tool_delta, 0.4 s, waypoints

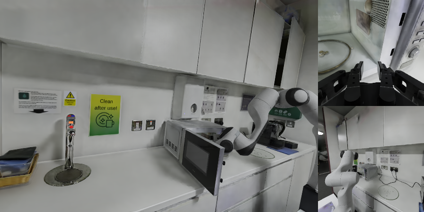R 436 393 1104, 14 40 91, 99 -7 -12, 29. Camera 489, 1 10 100, 100 -10 0

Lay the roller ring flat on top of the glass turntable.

R504478520502502503500
